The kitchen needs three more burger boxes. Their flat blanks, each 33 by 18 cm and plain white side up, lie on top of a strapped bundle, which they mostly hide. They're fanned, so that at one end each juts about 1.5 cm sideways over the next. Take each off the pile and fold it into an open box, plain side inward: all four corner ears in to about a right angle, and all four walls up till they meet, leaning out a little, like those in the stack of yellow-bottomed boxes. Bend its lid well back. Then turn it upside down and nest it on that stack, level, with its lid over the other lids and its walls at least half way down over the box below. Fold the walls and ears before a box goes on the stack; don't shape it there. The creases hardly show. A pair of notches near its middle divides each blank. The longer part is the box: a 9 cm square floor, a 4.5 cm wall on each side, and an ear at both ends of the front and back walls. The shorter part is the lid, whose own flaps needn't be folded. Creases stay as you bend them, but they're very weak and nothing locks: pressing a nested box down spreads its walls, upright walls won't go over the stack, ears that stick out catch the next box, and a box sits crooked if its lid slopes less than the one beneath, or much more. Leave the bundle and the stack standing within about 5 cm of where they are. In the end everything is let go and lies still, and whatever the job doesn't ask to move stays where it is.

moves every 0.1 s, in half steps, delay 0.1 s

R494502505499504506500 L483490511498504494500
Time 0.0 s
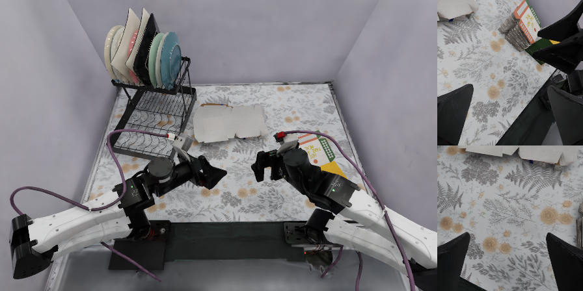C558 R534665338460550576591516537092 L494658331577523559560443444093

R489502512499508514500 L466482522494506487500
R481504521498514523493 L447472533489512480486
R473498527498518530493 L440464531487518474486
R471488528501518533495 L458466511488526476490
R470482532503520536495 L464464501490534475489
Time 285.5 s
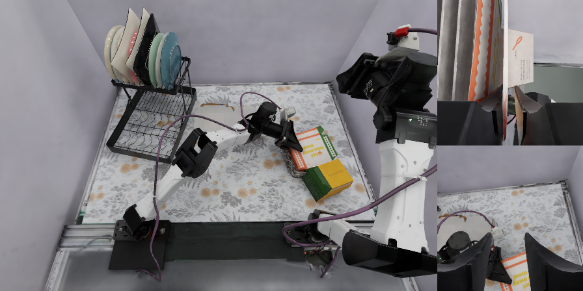C558 R584605373496524597599517500039 L574683358593520470515403481010

L452476523
L446474526506498495500
L440468525508500494506
L438462525509500492506
L439456523511500491505
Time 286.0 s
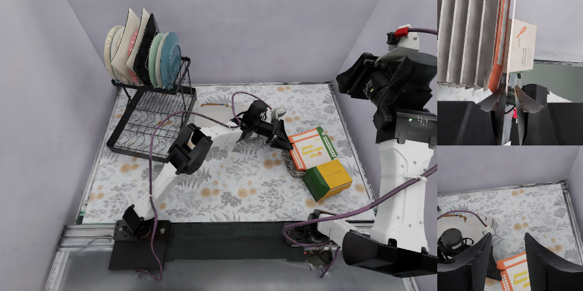C558 R584605373496524597599517500039 L565684361593521470517403484013

L445452521512502490500
L456450515512502490500
L465452511512504490500
L471458505512502493500
L474464503511502494500
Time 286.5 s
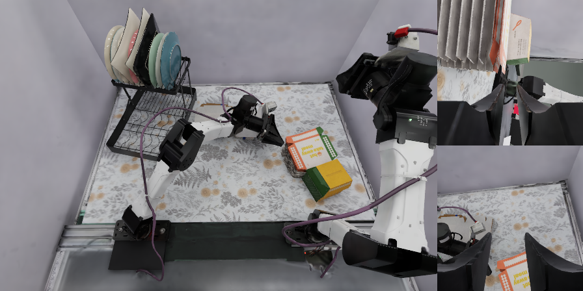C558 R584605373496524597599517500039 L557680364594520471516403483016

L475468505509502495500
L474468506507502497500
L472468507506500498500
L474470506
L478474502
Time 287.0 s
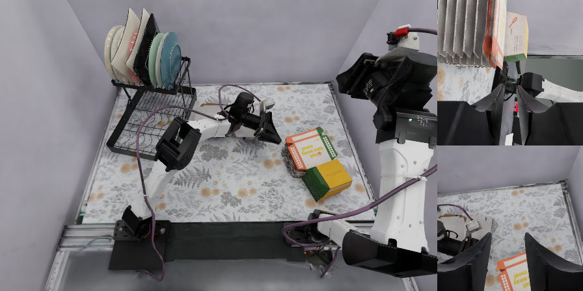C558 R584605373496524597599517500039 L554678365594520471515403481016

L486476501
L487482500
L489484499
L489484499
L490484500
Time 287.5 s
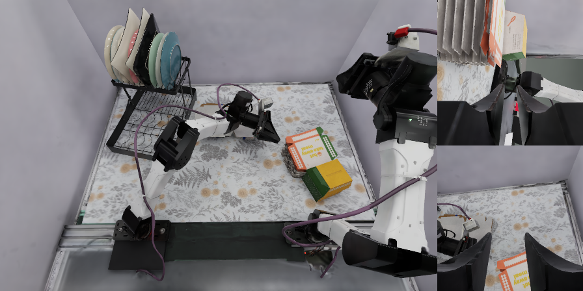C558 R584605373496524597599517500039 L553677365594520471515403481016

L494484502
L497492503
hold
L502506499
L502506499
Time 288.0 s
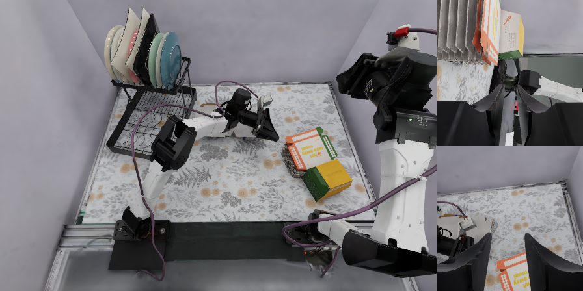C558 R584605373496524597599517500039 L552674366594519472514403479016

L502504499
L502504499
L502504499
L502504499
L502504499
L500504500
L500504500
R500500500499508537500 L481496495502496499500
R501500502498516571500 L461486493505492496500
R500502500497522605500 L437472489509486495500
R497502503497524623500 L426440498518482488500
R490506503498520615500 L437428508524482485500
R485512504496516609500 L439428511527480483500
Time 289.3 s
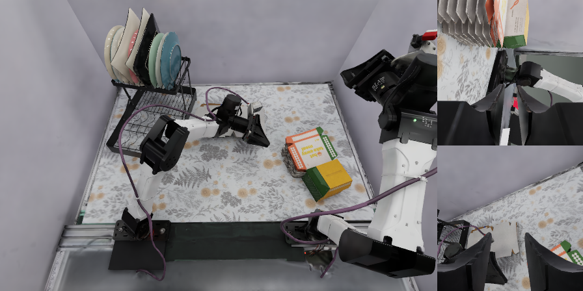C558 R586604372498523597583555489039 L541675361594521475517403483016

R486512501497516605500 L439440508526478487500
R489508499498516602500 L432458501522476490500
R477514498499512578500 L426456504522476490500
R463520496500506554500 L425448506524476488500
R456528497501502533500 L425446506525476490500
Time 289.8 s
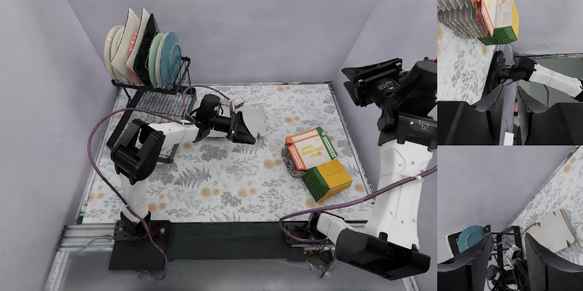C558 R584606373497524597541589480039 L527666358597518487515404476016

R445540498499502521500 L424450505525476490500
R442548501500504516500 L423454503525476490500
R441556504499506514500 L423460503524476491500
R443560505499508514500 L423464503522476492509
R445562506499510514500 L423464503522476492509
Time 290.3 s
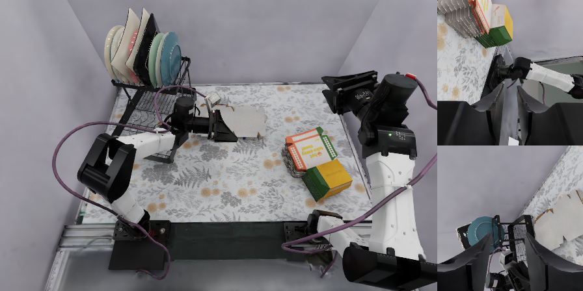C558 R571613372491524597532593480039 L510657356599514501514406468017

R444562507500512513500 L423466503522476492506
R465546505500512510500 L447476507518482493500
R467542506502514512500 L447478504516484495509
R465544508502514512500 L443480503515484496509
R448558506500512513500 L425480496515482496507
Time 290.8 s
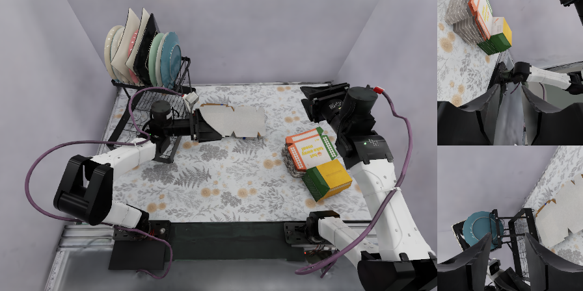C558 R560623373490525596527594478039 L497651355598510514515409462030

R458550503500510510500 L443478497515486496500
R464548506500512510500 L444478494515488496510
R464550509502514512500 L441484494512488496510
R447562507500512513500 L425488494510484497507
R458558506498510510500 L442486498510486497500
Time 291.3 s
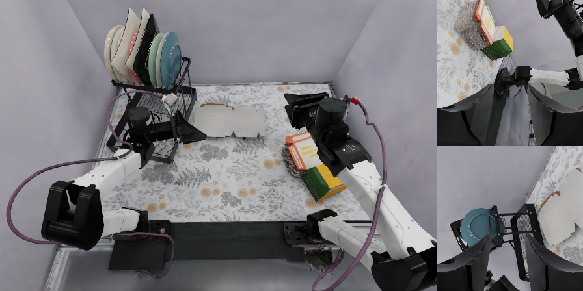C558 R548630373489525596523595478039 L484647353597505525516411456043

R462558507498512510500 L449482495510490497509
R462554507499512511500 L451488493507490497509
R445568506497510513500 L438490493505486496507
R460562504498508510500 L452490498505488496500
R461560506498510510500 L461486496505492496500
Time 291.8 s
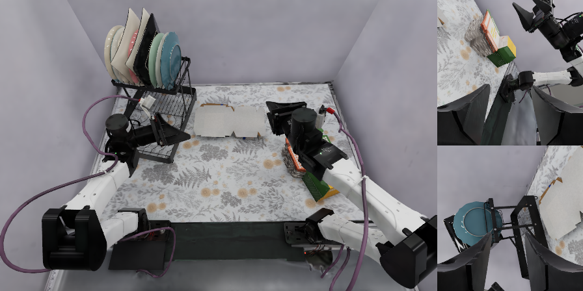C558 R536640374488526596519595476039 L472643351594501535519415452052

R460556504499512511500 L468490498502496496500
R443564503499510511500 L459494500502492496500
R460562501498510510500 L468494502502494496500
R466562502498510510500 L484494503
R463556502499512511500 L497498505
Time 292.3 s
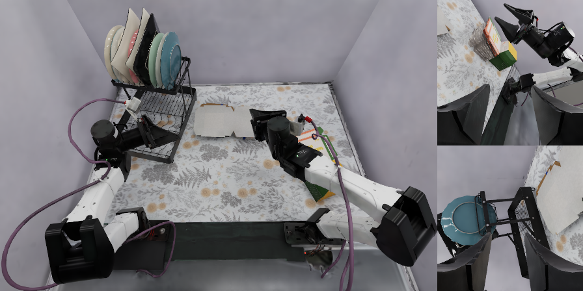C558 R525649374488527595515596474039 L465641349592498539520416449052

R446564500499510511500 L498500510
R459560497496508508500 L497502513
R465560498498510510500 L497504513496496498500
R466554499499510511500 L497504513496496498500
R449566497499510511500 L498504510
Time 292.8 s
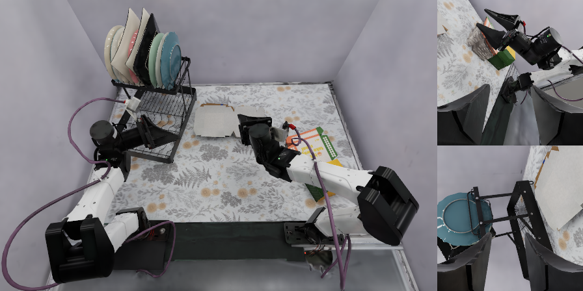C558 R514657375488527595509596474039 L465640349593497538519416448052

R461562496498508507500 L498502507
R465550498499508508500 L498502504
R470530501502510512500 L498500504
R466528502502508512500 L498500504
R464530501502508509500
